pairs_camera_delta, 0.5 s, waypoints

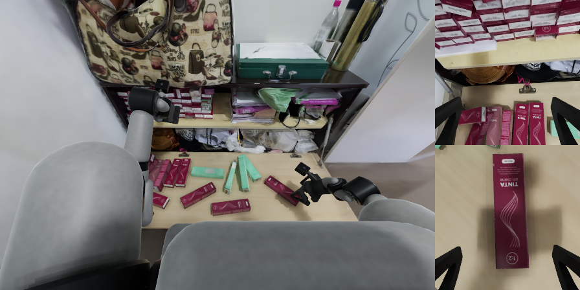R 356 197 668, -35 36 87, 73 -48 49, 89. L -219 -126 623, -12 -6 99, 98 15 13, 89. Base. Camera 719, 0 -70 -72

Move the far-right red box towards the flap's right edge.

R: position x=-9 y=+22 z=+17 rotation rx=-1.9 ry=-1.0 rz=-1.2 grip=-14 | L: position x=+0 y=+0 z=+0 rotation rx=+0.1 ry=+0.0 rz=+0.0 grip=+1 | base forward=+0 left=+0 turn_left=+0.0
